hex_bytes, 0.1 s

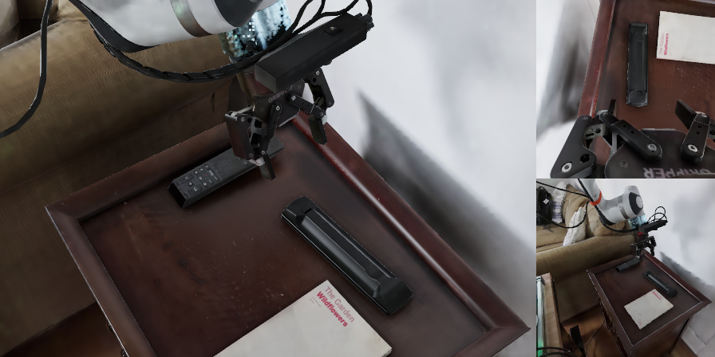R 37 673 571, 29 90 -33, -75 -1 -66, 88. Camera 784, 0 78 63, 100 0 0

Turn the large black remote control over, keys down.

done
